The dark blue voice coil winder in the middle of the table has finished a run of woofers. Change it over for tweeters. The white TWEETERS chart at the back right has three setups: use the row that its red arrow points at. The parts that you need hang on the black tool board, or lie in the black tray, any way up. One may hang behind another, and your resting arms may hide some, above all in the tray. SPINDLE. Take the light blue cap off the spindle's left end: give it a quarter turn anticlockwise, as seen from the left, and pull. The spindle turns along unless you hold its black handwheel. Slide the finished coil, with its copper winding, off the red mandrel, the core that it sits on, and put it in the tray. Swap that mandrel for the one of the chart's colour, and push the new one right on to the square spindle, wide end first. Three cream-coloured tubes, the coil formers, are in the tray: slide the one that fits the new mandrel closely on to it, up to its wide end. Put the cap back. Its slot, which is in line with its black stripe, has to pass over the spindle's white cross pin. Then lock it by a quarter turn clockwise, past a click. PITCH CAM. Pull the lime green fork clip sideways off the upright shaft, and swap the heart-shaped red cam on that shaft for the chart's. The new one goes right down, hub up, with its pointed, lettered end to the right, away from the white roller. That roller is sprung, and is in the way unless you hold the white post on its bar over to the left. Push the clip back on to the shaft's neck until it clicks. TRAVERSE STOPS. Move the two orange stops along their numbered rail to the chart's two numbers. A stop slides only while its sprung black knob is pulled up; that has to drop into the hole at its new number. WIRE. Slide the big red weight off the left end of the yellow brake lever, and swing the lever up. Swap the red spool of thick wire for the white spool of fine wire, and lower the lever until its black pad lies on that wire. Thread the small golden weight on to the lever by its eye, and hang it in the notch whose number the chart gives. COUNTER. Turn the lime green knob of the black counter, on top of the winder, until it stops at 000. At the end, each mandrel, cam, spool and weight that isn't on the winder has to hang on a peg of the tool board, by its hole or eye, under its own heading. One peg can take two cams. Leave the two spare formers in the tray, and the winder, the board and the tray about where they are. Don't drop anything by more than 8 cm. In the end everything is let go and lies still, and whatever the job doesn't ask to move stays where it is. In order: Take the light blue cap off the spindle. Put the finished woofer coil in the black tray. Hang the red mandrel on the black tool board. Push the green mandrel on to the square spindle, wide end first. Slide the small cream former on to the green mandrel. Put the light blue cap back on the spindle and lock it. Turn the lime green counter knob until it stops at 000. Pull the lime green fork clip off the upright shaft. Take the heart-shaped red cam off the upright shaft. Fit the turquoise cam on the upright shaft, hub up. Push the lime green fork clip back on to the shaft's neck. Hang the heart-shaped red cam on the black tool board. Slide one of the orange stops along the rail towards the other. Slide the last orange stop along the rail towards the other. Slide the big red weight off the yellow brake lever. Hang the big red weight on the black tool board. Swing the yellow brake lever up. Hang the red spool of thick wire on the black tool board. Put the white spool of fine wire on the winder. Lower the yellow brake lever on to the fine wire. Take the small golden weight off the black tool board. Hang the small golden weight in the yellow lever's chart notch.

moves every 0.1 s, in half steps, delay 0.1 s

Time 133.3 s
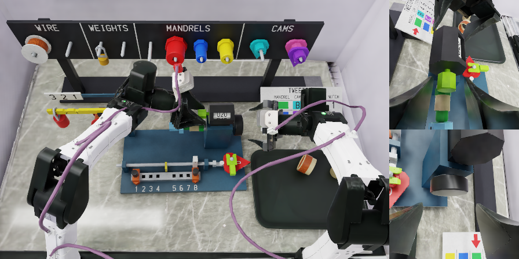C563 R546704353413544523499452587086 L514688356598518497500484401050

L498502503
L498502503
L498502503
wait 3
L500502500502498501460
L500502500502498501460
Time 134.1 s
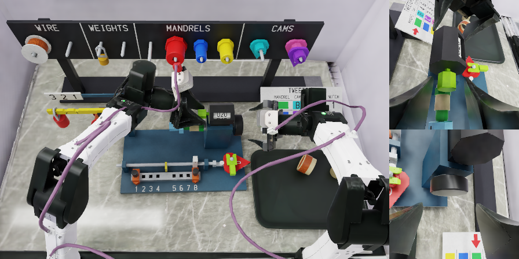C563 R546704353413544523499452587086 L514688356598518497500484401045

L500502500502498501461
L500502496500502500475
L499502497500500500475
L499502497500500500475
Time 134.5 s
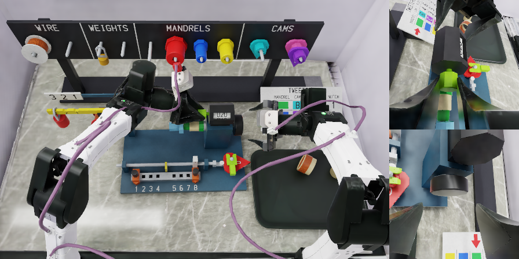C563 R546704353413544523499452587086 L514688356598518498501484401026

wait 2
L499500502512500500490
L500500504523498501490
L502496504551498502490
L503494502577496502490
L502492504592496502490
L500490504593496503490
